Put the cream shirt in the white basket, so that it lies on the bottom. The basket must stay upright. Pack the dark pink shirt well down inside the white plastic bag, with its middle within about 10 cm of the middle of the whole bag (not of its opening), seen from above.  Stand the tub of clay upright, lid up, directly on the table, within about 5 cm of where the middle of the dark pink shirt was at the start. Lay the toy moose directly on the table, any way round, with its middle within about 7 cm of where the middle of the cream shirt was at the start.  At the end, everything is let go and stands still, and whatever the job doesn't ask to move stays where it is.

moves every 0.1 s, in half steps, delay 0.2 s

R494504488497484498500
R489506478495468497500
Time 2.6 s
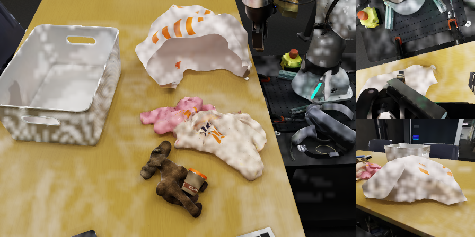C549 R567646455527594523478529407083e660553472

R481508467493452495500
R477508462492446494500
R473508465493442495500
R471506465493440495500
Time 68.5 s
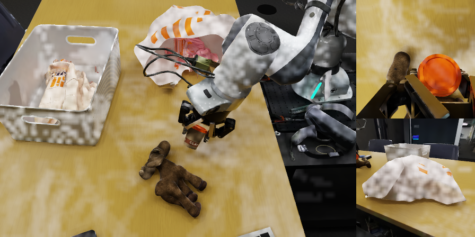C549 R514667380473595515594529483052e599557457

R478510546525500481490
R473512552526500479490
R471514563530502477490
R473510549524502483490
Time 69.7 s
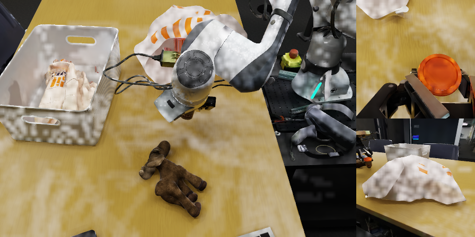C549 R511671411503582558600503491052e583567452

R467536519517498497490
R471534507510498502490
R474532502508498506490
R476528503507498507490
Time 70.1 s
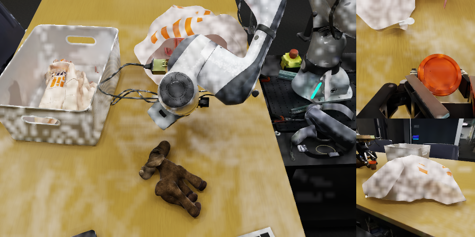C549 R509677416508576565600497491052e578572450

R476526500504500508490
R474518499504500508490
R472518498503500509490
R472520498503500509490
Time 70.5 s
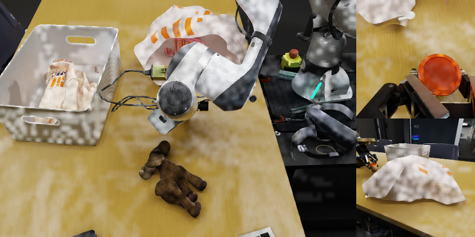C549 R510681417509575566600495491052e577574449

R473524496502500511490
R472526495502500511490
R472524495504500512490
R473518496504500512490
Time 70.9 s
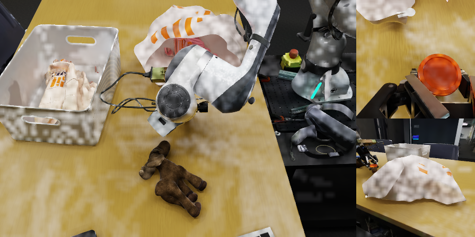C549 R510683417510575566599495491052e576575449

R472512495504500512490
R473510493503500514490
R473508493503500514490
R473508493503500514490
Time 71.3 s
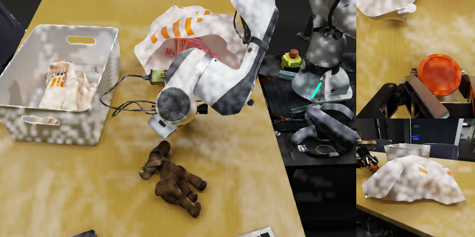C549 R510684417510574566600494492052e575576448

R479506495502502511490
R485506497501502506490
R491504499
R496506499
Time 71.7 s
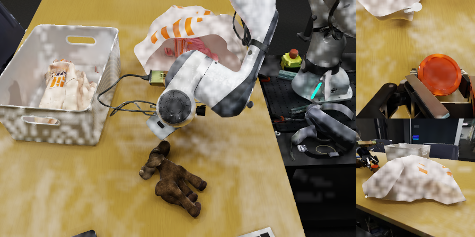C549 R507684416506574567600500492052e575577447

R500506500
R502506501
R502506501
R502506501
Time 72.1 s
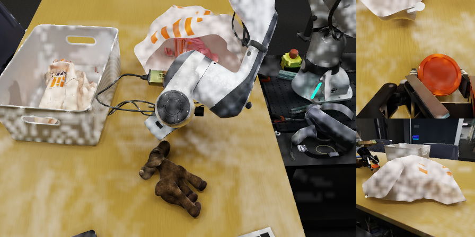C549 R506684416506574567600500491052e575577447

R502506501
R502504501
R502504501
R502504501
R502504501
R502504501500500500526
R502504501500500500526
R502504501500500500526
R502500501500500500518
R500492500500500500510
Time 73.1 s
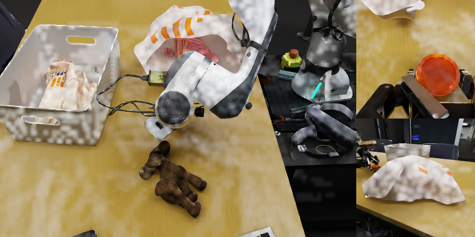C549 R506686416506574567600500491067e575577447

R498484499
R498484499
R502486501
R505490503
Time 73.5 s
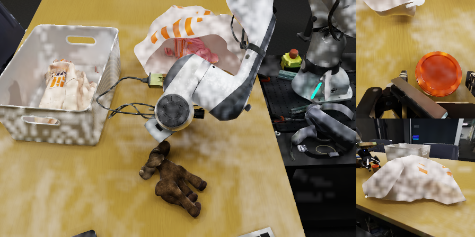C549 R506686416506574567600500491077e574578447

R507492505
R507494505
R507494505
R507496505
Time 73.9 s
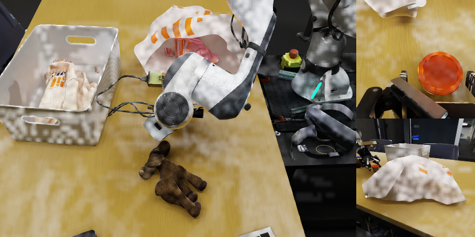C549 R505686416505574567600501491077e574578447

R505460482
R504422456
R500396427496498499500
R497386403493498500500
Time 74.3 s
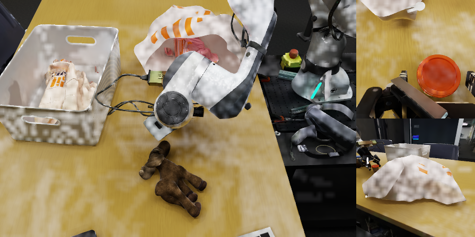C549 R506682415506573568600501491077e576577446

R495414392480502501500
R493444391468504500500
R492476414468504500500
R488490416466504500500
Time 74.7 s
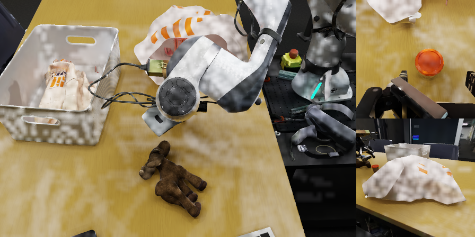C549 R506666401502578563600504492077e578576444

R486498408462504503500
R488502412462504503500
R487498406461506504500
R488496402458508505500
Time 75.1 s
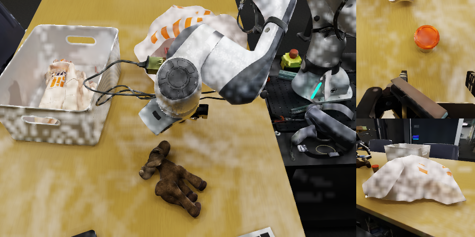C549 R505663390502586550600504491077e579575444

R489496410462508505500
R490494405459510506500
R489494400458510508500
R489496410462510505500
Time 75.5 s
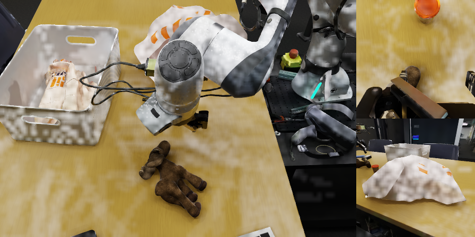C549 R504662377499594534599505489077e579574445

R492506414462510505490
R493516419461510504490
R494524428463510504493
R497534444469508503500
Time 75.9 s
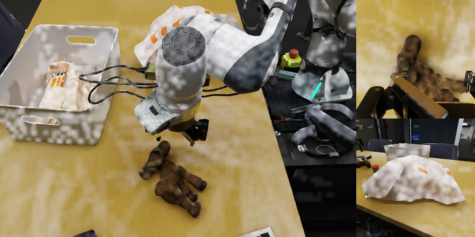C549 R502661364496598517599506486067e579574446

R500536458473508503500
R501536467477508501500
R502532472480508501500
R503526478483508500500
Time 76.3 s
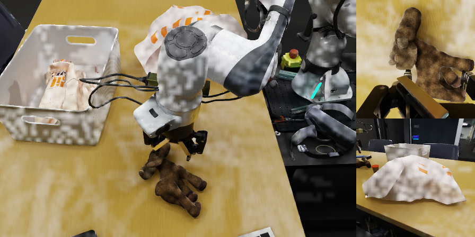C549 R501665357494600505599507484067e578574447

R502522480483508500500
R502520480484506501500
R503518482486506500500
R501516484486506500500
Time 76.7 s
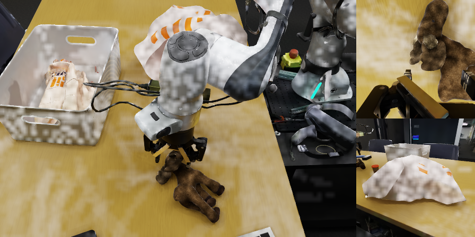C549 R501668355493600499598507483067e578574448

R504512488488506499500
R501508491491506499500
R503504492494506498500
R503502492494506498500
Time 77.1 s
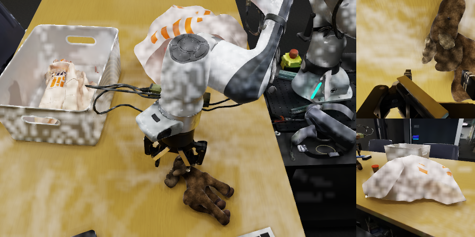C549 R501670354493600496598507483067e578574449

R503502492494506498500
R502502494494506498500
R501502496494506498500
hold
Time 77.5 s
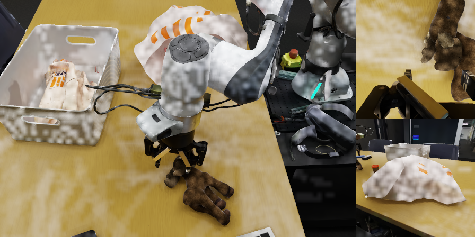C549 R501670353493600494598506482067e577574449

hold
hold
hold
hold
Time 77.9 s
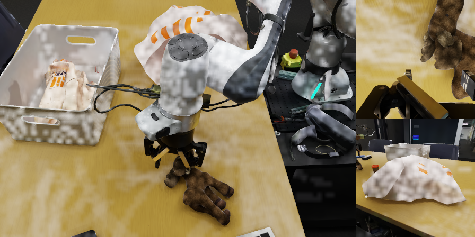C549 R501671353493600493598505480067e577573449

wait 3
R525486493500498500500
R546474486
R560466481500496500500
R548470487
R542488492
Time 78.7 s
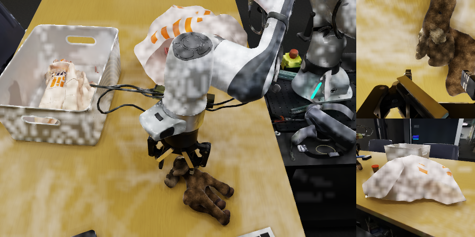C549 R506668350494599492598504481067e579572450

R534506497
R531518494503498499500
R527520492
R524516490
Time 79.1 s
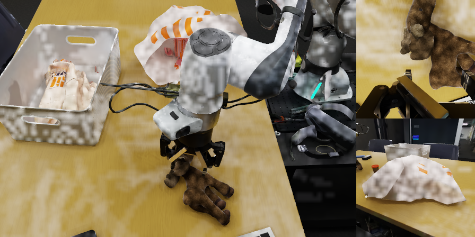C549 R512667349494600492598504482067e582569450

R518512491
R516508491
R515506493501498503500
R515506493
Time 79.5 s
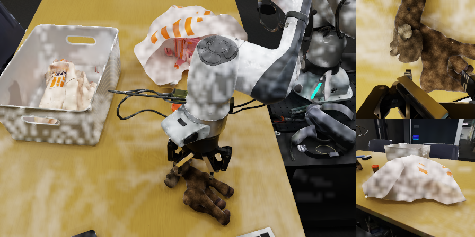C549 R516669348495600492598504482067e583569449

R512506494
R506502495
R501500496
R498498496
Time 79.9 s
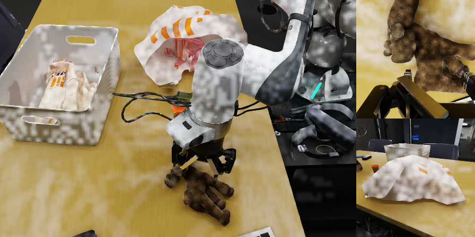C549 R518671348495600492598504483067e583569449

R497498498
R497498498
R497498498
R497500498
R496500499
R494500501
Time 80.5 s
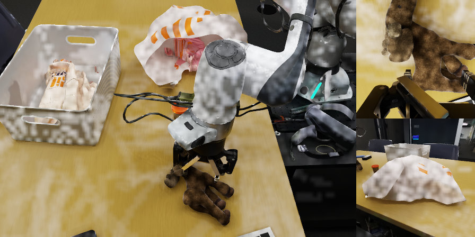C549 R518670347495600492598504483067e583568449

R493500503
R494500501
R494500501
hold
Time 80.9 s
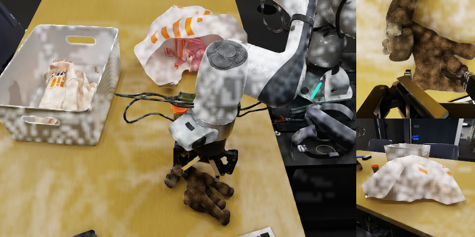C549 R518670347494600492598505483067e583568449

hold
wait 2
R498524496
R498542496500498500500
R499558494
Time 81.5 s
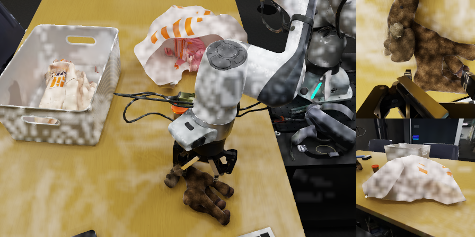C549 R518670347493600493598505483067e583569449

R502554494
R500552493
R500546493
R500542493
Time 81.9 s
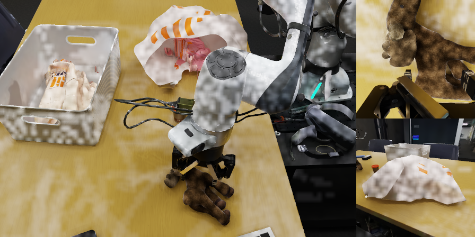C549 R517676347493599493599506484067e582570448

R500538493
R502534494
R502532494
R502532494
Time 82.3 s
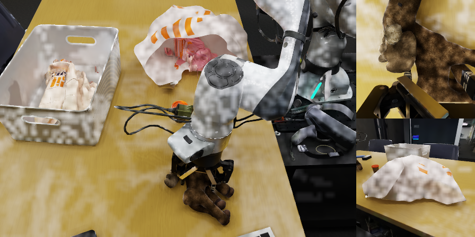C549 R517681347493599493599506484067e580572447

R502532494
R502526494
R501520496
R501516496
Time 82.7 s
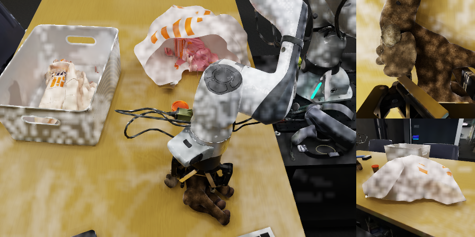C549 R517683347493599493599506484067e580573446

R501512496
R501512496
R502512494
R501512496
R501508496
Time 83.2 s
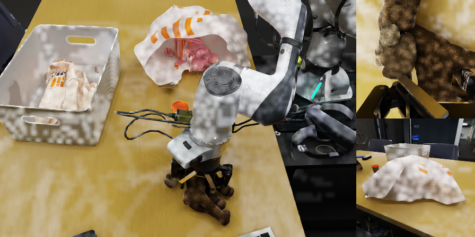C549 R517684347493600493599506484067e579574446

R501504496
hold
hold
hold
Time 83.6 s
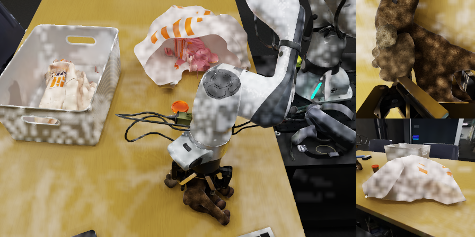C549 R517686346493600493599505484067e579574446

R499498497498498499460
R499498497498498499460
R501500498500498500460
R504502501501498498460
R503504502501498498460
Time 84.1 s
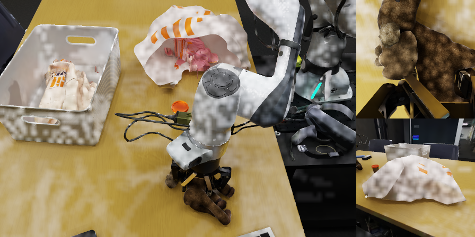C549 R516685346493599492599506484046e579574446

R503504502501498498460
R503502502501498498460
R503502502
R503502502
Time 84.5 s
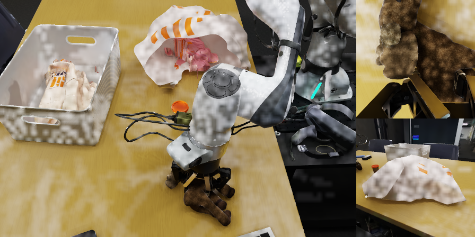C549 R517685346493599492599505484045e579574446

R502502504
R502502504
R502454504
R502406504
R501408503
R499422504
R502450508
R504472508
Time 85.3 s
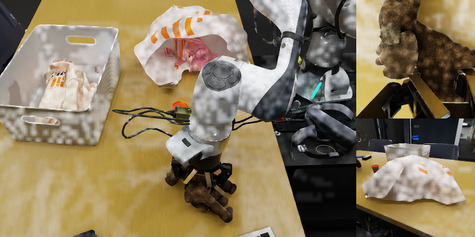C549 R516677345493600493599505485045e579573447

R504482508
R503484507
R502486508
R500490507
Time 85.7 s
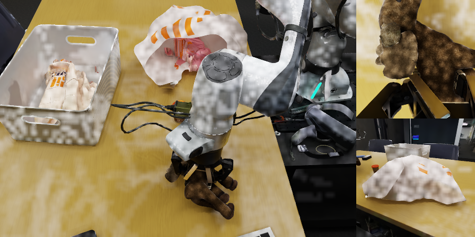C549 R517675345494600492599504485045e581572447

R501496506
R501502506
R501504506
R501504503
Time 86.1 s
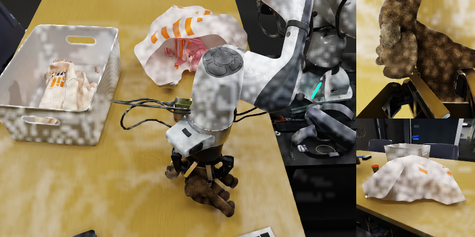C549 R517673346494600492599505485045e581571448

hold
hold
R501500496
R499500494
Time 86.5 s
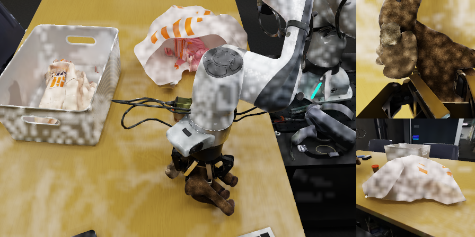C549 R517673347494600493599505485045e582570448

R499500494
R498500496
R498500496
R498500496
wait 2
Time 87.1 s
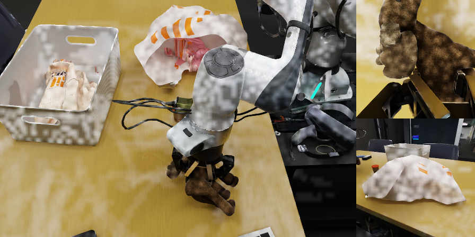C549 R517673346494600493599505485045e582570448

hold
R511500527
R523500555
R531500575
R537498594
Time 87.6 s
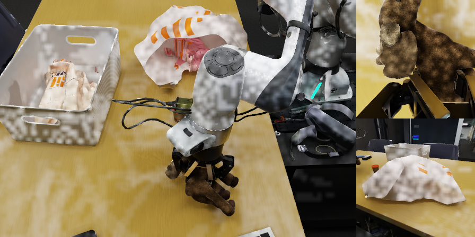C549 R518674347494600492599505485045e583569449

R544494601
R546494598
R551494599
R552494600
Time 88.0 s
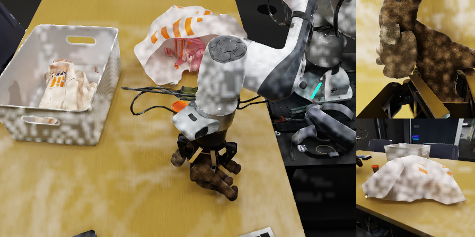C549 R521674360494600492599504484045e589563455

R551496594
R550496596
R550498596
R548498592
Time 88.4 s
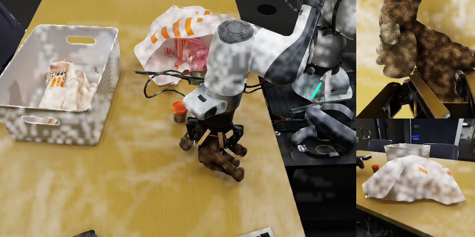C549 R527674373495600492599504484045e598556460

R543512578
R536522564
R530530548
R524528532
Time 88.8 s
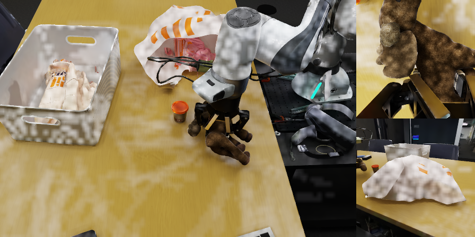C549 R532675385494600492599504483044e607552463

R516526519
R510524507
R506522502
R504522498
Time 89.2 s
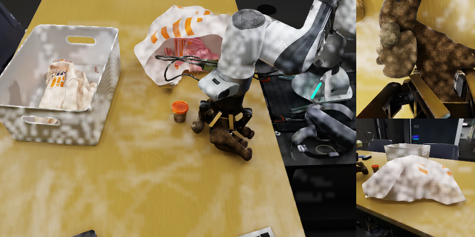C549 R534679389494600492598505483044e610551464

R502524497
R501526496
R499528494
R497524493
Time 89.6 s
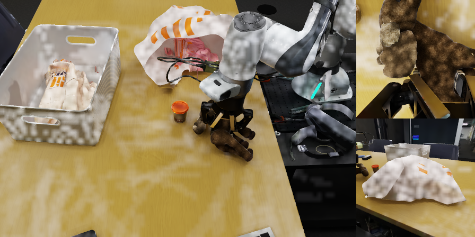C549 R535681390494599492599505484044e609551464

R497518493
R497512493
R497508493
R497508493
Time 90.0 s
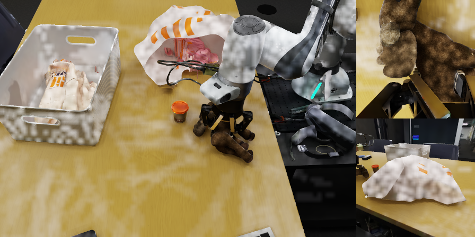C549 R535683390494599492599505485044e608552464

R497508493
R497508493
R498504492
R498502492
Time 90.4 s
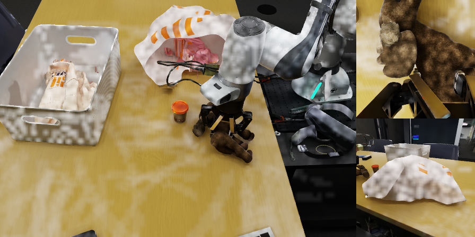C549 R535684390493600493599506485044e607552464

R498500492
R500500493
R501500496
hold
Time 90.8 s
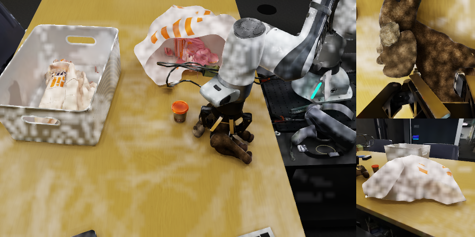C549 R535684389493599492599506485044e606552464

hold
R502500501500500500523
R501500503500500500523
R501500503500500500523
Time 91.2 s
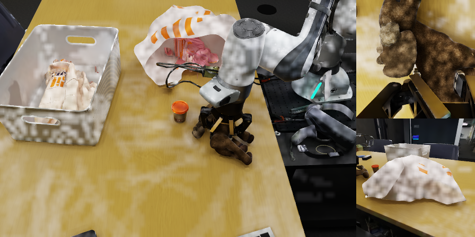C549 R535684389493599492599505485044e606552464

R501500503500500500516
R501498503500500500507
hold
hold
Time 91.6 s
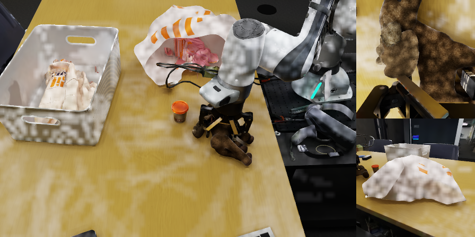C549 R535684389494599492599505485067e606552464

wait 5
R504450505
R509402508
R511358515
R514330519
R517320521
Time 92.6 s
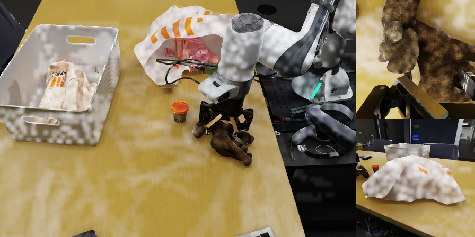C549 R535676389495599491599503483067e613551464

R521322522
R516376519
R511428515
R509474508
